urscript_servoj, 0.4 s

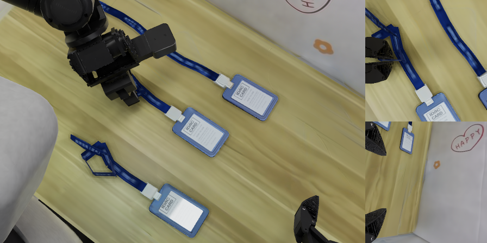R joints 20 -7 -28 -153 18 71 59, 370 -342 215, 77 20 -61, 24 -97 0, 92. L joints -74 40 -104 -101 121 42 49, 363 110 19, 14 -8 -99, -52 -85 0, 2. Camera 144 -185 946, 24 18 -95, 59 -81 0
servoj([0.3404, -0.1274, -0.4821, -2.6668, 0.3195, 1.2469, 1.0294]) # right
rq_move(0) # right
servoj([-1.2886, 0.6994, -1.8204, -1.7596, 2.1176, 0.7243, 0.8552]) # left
rq_move(250) # left

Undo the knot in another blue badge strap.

servoj([-1.3261, 0.5173, -1.7943, -1.5992, 2.3344, 0.7506, 0.9721]) # left
rq_move(255) # left
